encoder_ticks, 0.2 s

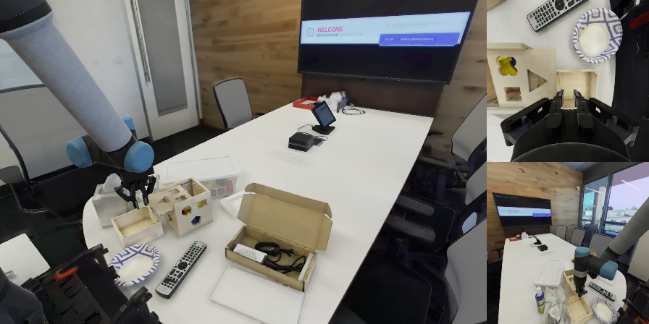R joints -166 -62 128 -156 -90 117, 411 237 138, 0 -1 -100, -97 23 0, 22. Camera 84 -487 650, 69 56 -46, 62 -78 -2
156,1344,3509,269,1022,3382,22

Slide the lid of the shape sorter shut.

141,1353,3490,279,1021,3368,22
